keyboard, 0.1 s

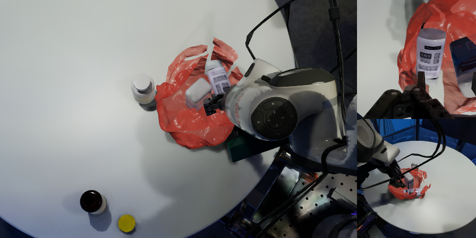R 108 1064 330, -14 91 40, -95 0 -31, 56. Camera 1184, 0 97 25, 100 0 0

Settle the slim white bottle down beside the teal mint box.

> x1
